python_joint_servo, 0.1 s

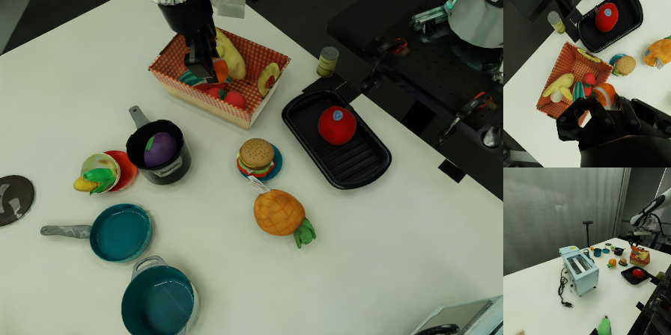R joints -13 34 -15 -102 13 124 10, 546 -259 178, -16 12 -98, 69 72 -2, 42. Camera 791 121 650, -30 -34 -89, -74 67 0
arm.servo_j([-0.227, 0.595, -0.260, -1.784, 0.230, 2.158, 0.170])
arm.gripper.move(0.042)

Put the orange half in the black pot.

arm.servo_j([-0.238, 0.713, -0.234, -1.569, 0.202, 2.072, 0.090])
arm.gripper.move(0.002)
